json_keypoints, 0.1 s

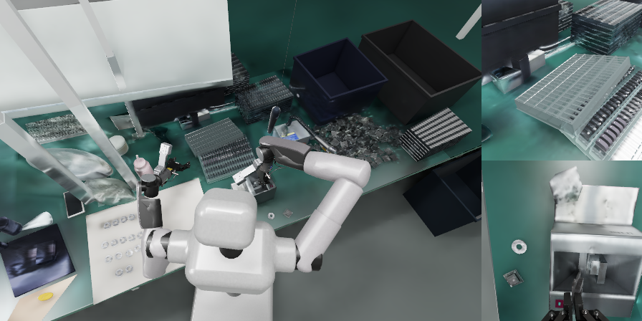R 367 -100 192, -2 -1 -100, 88 47 -2, 3. L 469 304 152, 79 -25 -56, -29 -96 2, 70. Camera -176 -31 1298, 51 3 -86, 8 -100 1
{"right": {"points": [368.7, -98.3, 311.6, 356.9, -104.9, 191.8, 376.7, -94.2, 191.4]}, "left": {"points": [374.9, 334.5, 219.4, 456.1, 260.9, 152.8, 482.6, 347.3, 151.1]}}

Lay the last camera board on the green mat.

{"right": {"points": [324.0, -127.7, 312.2, 311.7, -135.0, 192.7, 328.9, -124.9, 192.0]}}
